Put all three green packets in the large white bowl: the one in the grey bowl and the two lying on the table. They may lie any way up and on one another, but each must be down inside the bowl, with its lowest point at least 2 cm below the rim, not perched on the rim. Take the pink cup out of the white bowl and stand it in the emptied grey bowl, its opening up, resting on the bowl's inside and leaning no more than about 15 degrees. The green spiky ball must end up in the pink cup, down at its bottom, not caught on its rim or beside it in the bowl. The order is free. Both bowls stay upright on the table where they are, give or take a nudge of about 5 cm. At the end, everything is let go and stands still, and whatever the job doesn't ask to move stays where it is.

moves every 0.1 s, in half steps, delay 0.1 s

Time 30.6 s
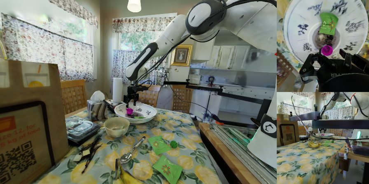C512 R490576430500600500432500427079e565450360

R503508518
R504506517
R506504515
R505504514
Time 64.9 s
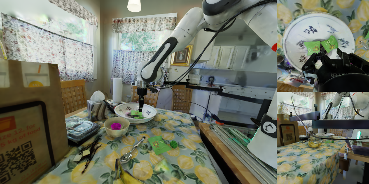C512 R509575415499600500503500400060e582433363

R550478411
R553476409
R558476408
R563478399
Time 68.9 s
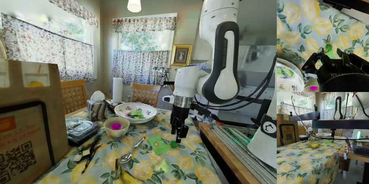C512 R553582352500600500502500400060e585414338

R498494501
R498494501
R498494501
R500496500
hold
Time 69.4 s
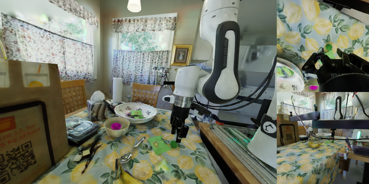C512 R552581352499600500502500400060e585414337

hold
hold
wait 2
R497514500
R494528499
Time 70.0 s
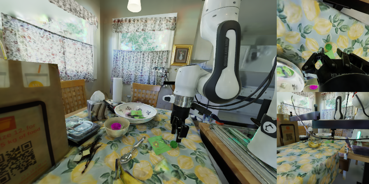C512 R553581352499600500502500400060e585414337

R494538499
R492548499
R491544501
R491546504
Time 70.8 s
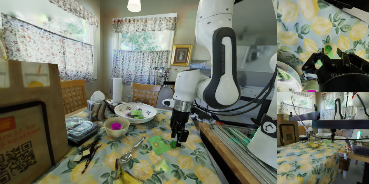C512 R553586351500600500503500400060e579418338

R492542506
R493536507
R493532507
R493526507
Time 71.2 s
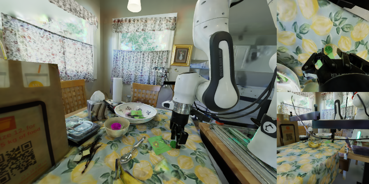C512 R553589351500600500503500400060e576421339

R492522506
R492520506
R492520506500502500460
R493518505500502500460
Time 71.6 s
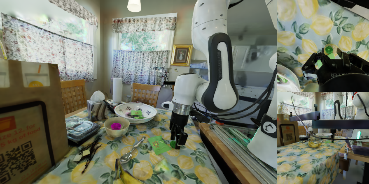C512 R552590351500600500502500400059e575422339

R495514503500500500460
R498508501500500500460
R499502498500498500462
R499498498500498500471
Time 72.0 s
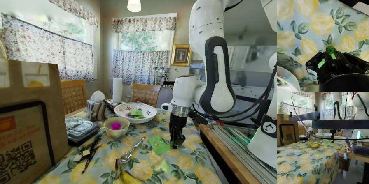C512 R552592352500600500501500400027e573424340

R499496498500498500475
R500496500500498500475
R500496500500498500475
R500496500
R500496500
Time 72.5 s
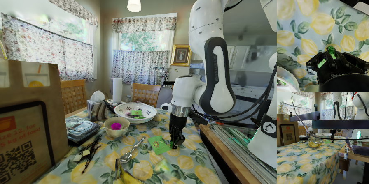C512 R552592352500600500502500400026e573424340

R500496500
R500496500
R500496500
R500496500
R505478494
R510460486
R515440480500502500490
R522426475499506498490
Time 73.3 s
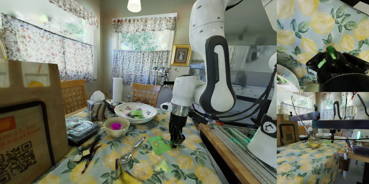C512 R551591351499600501502501400026e575422339

R521398478499516498490
R517374483499528498490
R488386501500534497490
R465406520503536498490
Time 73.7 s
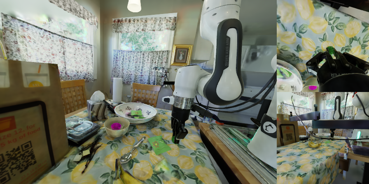C512 R550579348499600499496499400026e586413335

R452434529503534498490
R436466528500534497490
R424488527499532498490
R414500531498532497490
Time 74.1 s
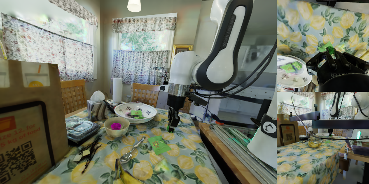C512 R544569350498600501483501401026e597407329

R408510533498530497490
R403516529497530495490
R402520527497530495490
R401522530497530495490
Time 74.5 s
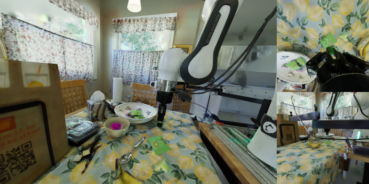C512 R530566356497600502469501405026e593409331

R402524535497530495490
R403524536498530494490
R403524536498532494490
R402524537498532494490
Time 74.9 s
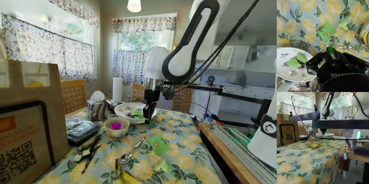C512 R515566359497600501457500410026e586413334

R402524537498530494490
R403526539498530494490
R402526542498530494490
R403526544498532494490
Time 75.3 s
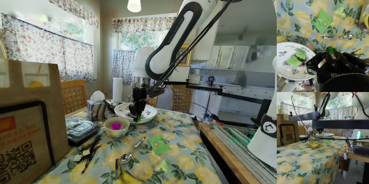C512 R501566363497600501446499416026e579417336

R403528544500532493490
R410530542501530494490
R420530539501528494490
R432530536501524494490
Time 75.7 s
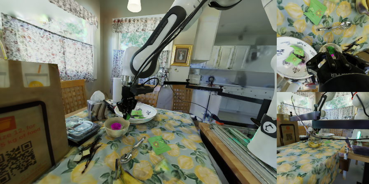C512 R487566367497600500435498424026e573423338

R457530530500518493490
R466532529500518493490
R474536526501516494490
R477536523503516493490
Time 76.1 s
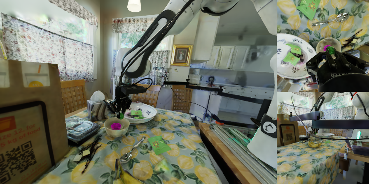C512 R480567370497600500430498429026e568428339

R481536521503514493490
R483534522503514493490
R485532520501514494490
R486532522501514494490
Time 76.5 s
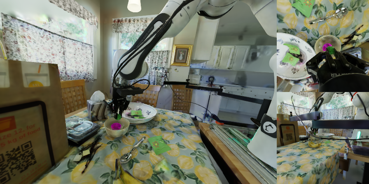C512 R476569371498600500427498432026e565431340

R487532524501512494490
R493530522503510493490
R498528518503508493490
R502524516503508493490
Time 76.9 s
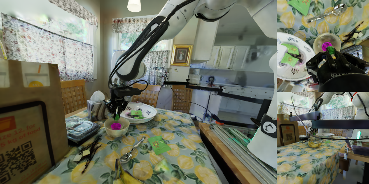C512 R474570371497600500425498434026e564433340

R505522514503508493490
R506520515503506493490
R507520517503506493490
R506520515501504494490
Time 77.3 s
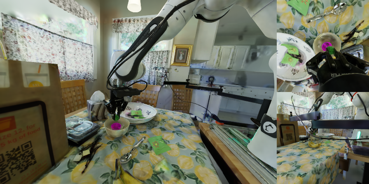C512 R474571372498600500424499435026e563434340

R502516510
R500508507
R500502503
hold
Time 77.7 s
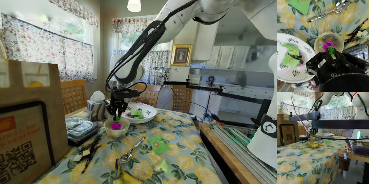C512 R474573373500600500423500436026e562436340

R502494499
R502496499
R504496499
R504496499
R504496499
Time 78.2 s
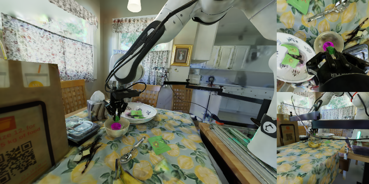C512 R474573374500600500423500436026e562436340

R504496499
R504496499
R503496498
R504510499
R504522499
R504522499
R503528500
R500534503
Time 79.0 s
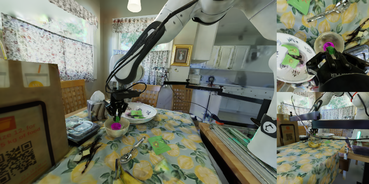C512 R474574373501600500423501436026e561436341

R498530504
R496532505
R492532506
R490530507
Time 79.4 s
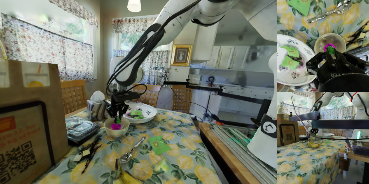C512 R476577373502600500423502436026e561438341

R487530506
R486532508
R486532508
R484526509
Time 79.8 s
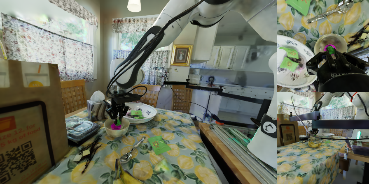C512 R476579373503600499423502436025e560439341

R484522509
R482518510
R482516510
R482514510503502505521
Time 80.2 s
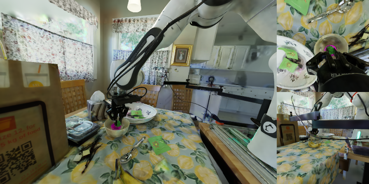C512 R476580373503600499423502436025e560439341

R484514509503502505521
R487514506502500503521
R491512504501500502513
R494506502501500502505
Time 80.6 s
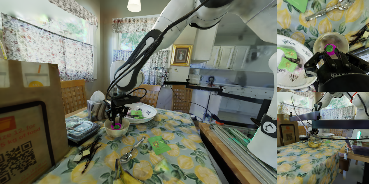C512 R475582374501600500423501437044e559441342

R496500501
hold
R502496499
R502496499
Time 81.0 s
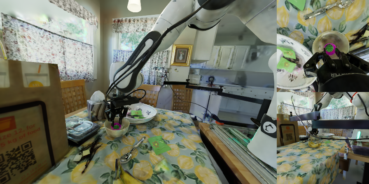C512 R474582374500600501423501436047e559441342

R504496499
R504498499
R503498498
R503498498
R503496498
R503498498
R512474496
R520452493
R548442485498504501540
R575438479497508500540
R591444473496510501539
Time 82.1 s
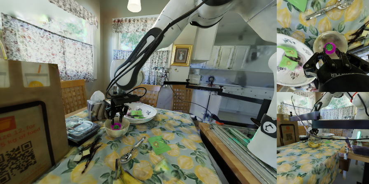C512 R475578374500600501422501437054e560438341

R603458469495514503530
R611470466496516505521
R613478467496516505512
R615482465496516505500
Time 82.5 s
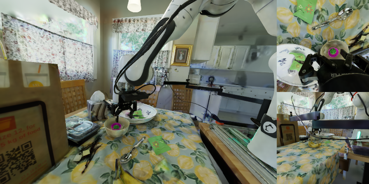C512 R487574371499600501419500442087e567429338

R613484467495516506500
R610484469495516506500
R610484469495516506500
R609484467496516505500
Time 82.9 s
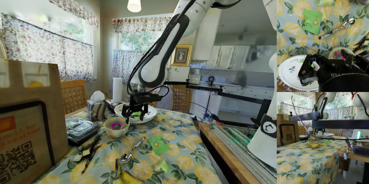C512 R502574367497600500415498448088e573422337

R603482466496514505500
R602486465495516506500
R601490463495518506500
R599492467496518508500
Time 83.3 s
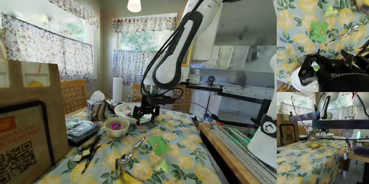C512 R516574363496600499411496455088e579417335

R596506469497516507500
R589516474497514507500
R577520478497510507500
R562518483498508504500
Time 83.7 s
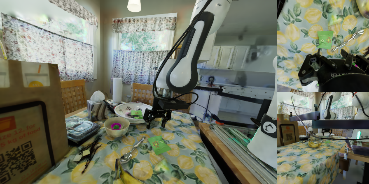C512 R528576359494600498407494464088e583415336

R539524492498506504500
R519528496
R506532498498502504500
R502534499
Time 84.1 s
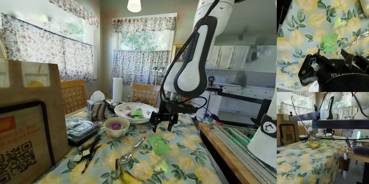C512 R536579357492600498405492469088e583415338

R500532500498502504500
R497530500
R496528501
R494528502
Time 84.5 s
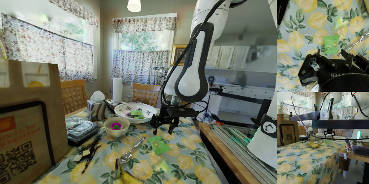C512 R537583357492600498405492471088e581418341

R492524503498500504500
R490518502
R490512502
R491508504
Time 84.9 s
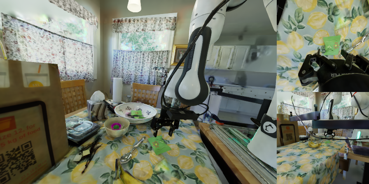C512 R538585356491600498405491471088e579420343

R490506502
R491506504
R492506503
R495506503
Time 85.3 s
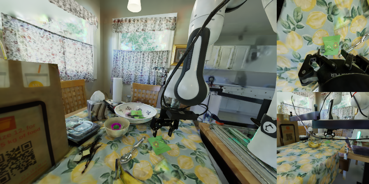C512 R537586357490600498405490471088e579421344

R498504501
hold
hold
hold
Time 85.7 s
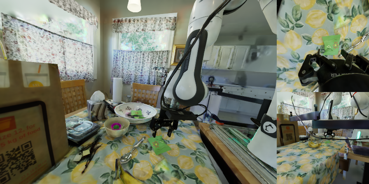C512 R536586357490599497405490471088e579422346

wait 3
R498508497
R495520493500498497500
R495526493
R493530493
R496532498
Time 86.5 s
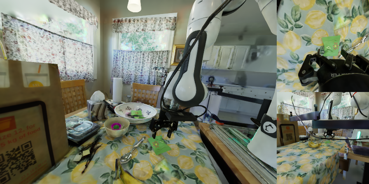C512 R536588356490599497405490470088e578423346

R498530501
R500528503
R499526506
R498522504
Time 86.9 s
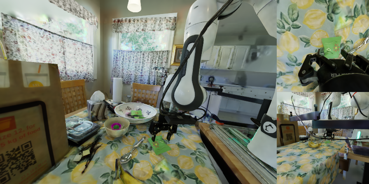C512 R536591355490599496405490470088e575426348

R498520504
R498518504
R500518503
R497514502
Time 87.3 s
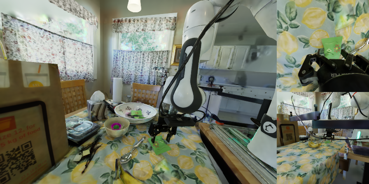C512 R535593355490599496405490471088e574428349

R494512502
R491510501
R491508501
R493508500
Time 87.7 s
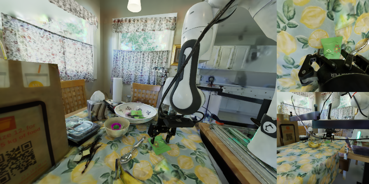C512 R535594355490599496405490470088e573429349

R493508500
R494506502
R494506502
R496506501
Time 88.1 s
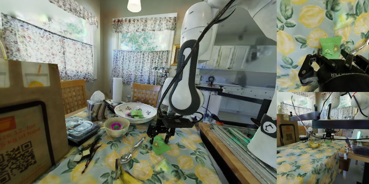C512 R534595355490599496405489470088e572429349

R494506499502500496500
R494508499504500492500
R494510499505500489500
R495510496504500485500
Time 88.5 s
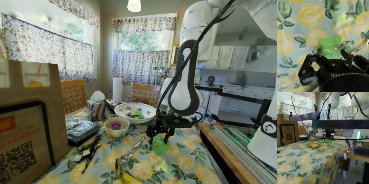C512 R533595355490599497405490470088e571429348

R494508495504502485500
R494508495504502485500
R495506496504504485500
R495506496503504483500
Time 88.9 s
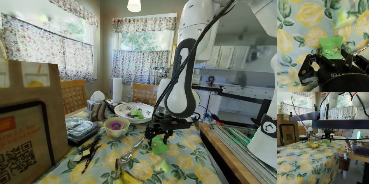C512 R532596355496600500405496468088e567430340

R496506498503504483500
R496504498502504489500
R497502500501504492500
R501502502501504494500
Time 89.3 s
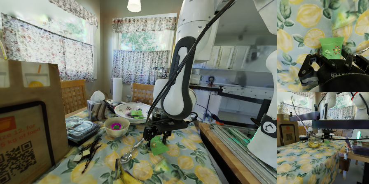C512 R531596354501600501405502468088e564430334

R504502502501504494500
R504502502501504494500
hold
hold
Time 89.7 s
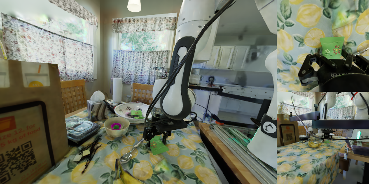C512 R531597355503600502405503469088e564430333

hold
hold
hold
hold
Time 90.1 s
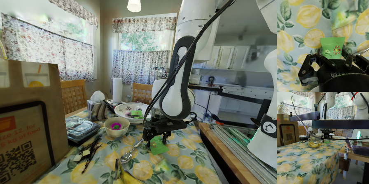C512 R531597354504600502405504470088e563430331

hold
R501500502500500500482
R500500500500500500482
R502500499500500500484
R504502499500500500488
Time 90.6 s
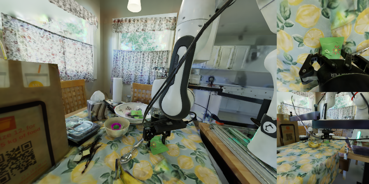C512 R530597355504600502405504470082e563430331

R504502499500500500488
R504502499500500500488
R504502499
R504502499
R504502499
R504502499
R504502499
R504502499
R504502499
R504502499
R504502499
R509484491
R512466482
R514442478
R513422474
R507382475
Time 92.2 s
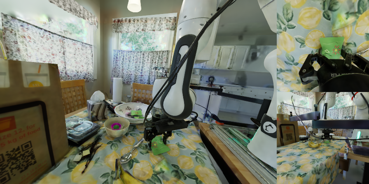C512 R532595354505600502405505470082e565428330

R503352476
R483350507
R465360534496500505490
R454398557495500506490
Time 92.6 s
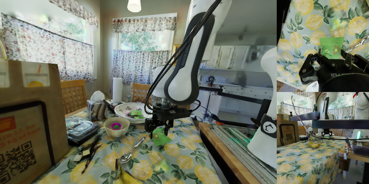C512 R531581354506600503405506469082e574418324

R450436572496500505490
R443466579
R455486558
R451494562
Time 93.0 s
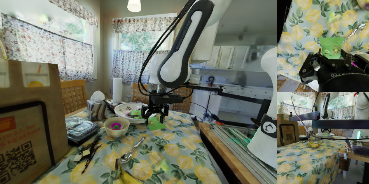C512 R525571364503600502404504471082e580414325

R447498567
R438498578497496502490
R447498564
R445498568497496502490
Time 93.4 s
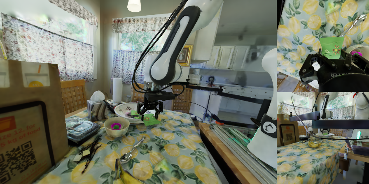C512 R520571373504600502404504471082e577417328

R440500567497496502490
R430498574496496505490
R440498557496496505490
R438498561496496505490
